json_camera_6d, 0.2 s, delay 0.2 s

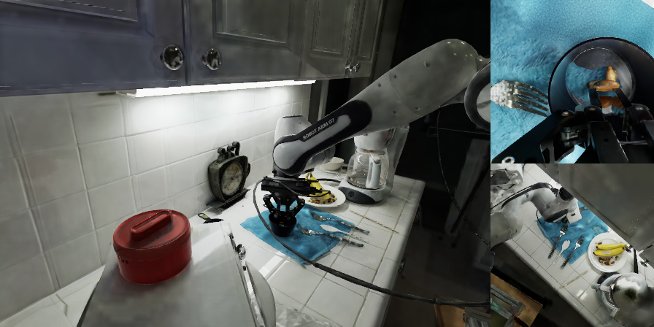R 121 189 873, -3 94 34, -97 -10 21, 14. Camera 506, 2 -94 -34
{"arm": {"position": [0.121, 0.189, 0.873], "rotation": [-0.231, 0.325, -0.917, -0.973, -0.102, 0.208], "gripper": 0.014}}

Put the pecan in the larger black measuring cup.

{"arm": {"position": [0.121, 0.188, 0.873], "rotation": [-0.224, 0.332, -0.916, -0.974, -0.096, 0.204], "gripper": 0.028}}
